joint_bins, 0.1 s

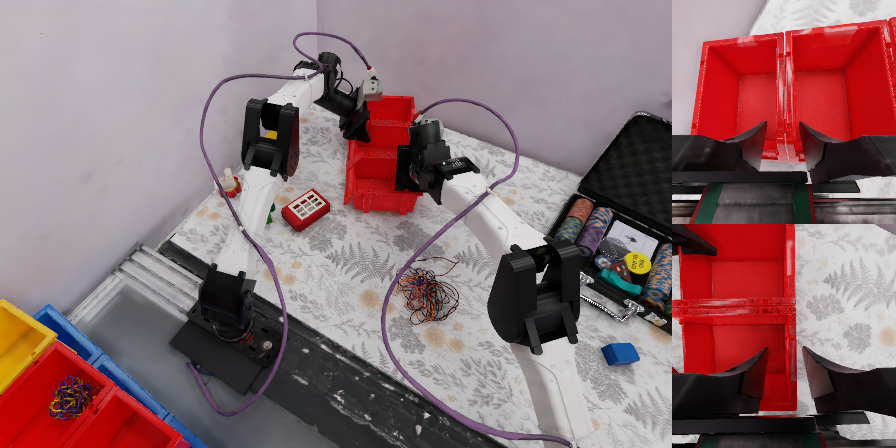R joints 46 152 137 -28 14 12, 487 143 54, 68 34 -65, 46 -89 1, 52. L joints 13 156 144 -52 54 67, 601 324 49, 44 -73 -53, -89 -44 -13, 53. Camera -118 8 706, 50 29 -81, 50 -86 0

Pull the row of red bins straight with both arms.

128 128 128 128 128 128 146 128 128 128 128 128 128 147
